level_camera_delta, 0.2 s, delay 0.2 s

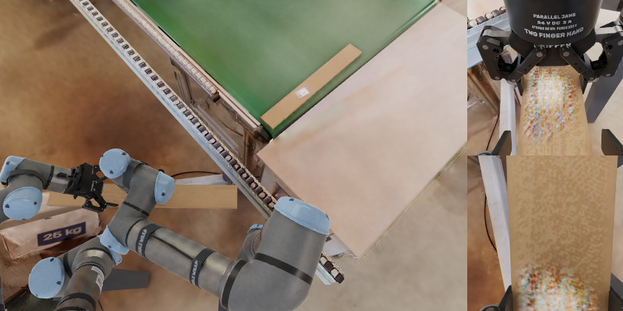R -308 984 280, -1 100 0, -1 0 -100, 82. L -389 943 280, 70 71 -1, -2 1 -100, 87. Camera 1606, 0 91 41, 100 0 0

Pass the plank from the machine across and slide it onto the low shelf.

R500500500500500500460 L521545500499501500500
